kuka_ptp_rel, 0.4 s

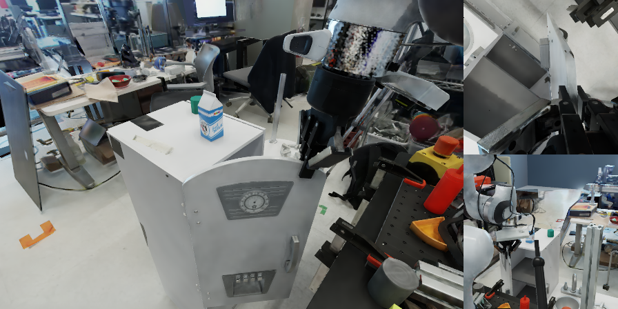R joints 20 5 0 -151 14 163 -41, 430 160 22, 9 11 -99, -75 66 0, 11. Camera 303 462 267, 58 -57 -58, -70 -71 0

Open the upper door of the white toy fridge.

PTP_REL {A1 2.38, A2 -0.73, A3 0.01, A4 -1.21, A5 -3.59, A6 0.69, A7 11.36}
GRIP(0.1)
